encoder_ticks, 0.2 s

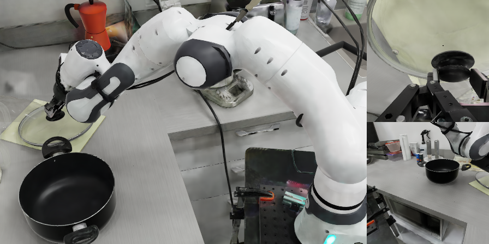R joints -26 61 1 -75 -3 170 2, 784 -356 85, 50 -22 -84, 41 91 1, 45. Camera 270 659 991, 8 -74 -67, -99 -11 0
1754,2744,2061,1199,2009,3980,2072,45

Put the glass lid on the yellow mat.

1771,2770,2042,1212,2010,4009,2088,6
